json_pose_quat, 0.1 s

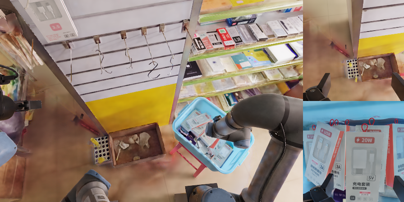R 412 -528 702, 15 14 -98, -78 -59 -20, 88. L 380 369 1278, 48 0 -88, 1 -100 1, 88. Camera 55 -48 1869, 46 -4 -89, -9 -100 0
{"right": {"position": [0.412, -0.528, 0.702], "rotation": [0.095, -0.891, 0.443, -0.036], "gripper": 0.088}, "left": {"position": [0.380, 0.369, 1.278], "rotation": [0.002, 0.969, 0.004, 0.249], "gripper": 0.088}}

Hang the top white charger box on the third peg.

{"right": {"position": [0.413, -0.529, 0.676], "rotation": [0.096, -0.890, 0.444, -0.036]}}
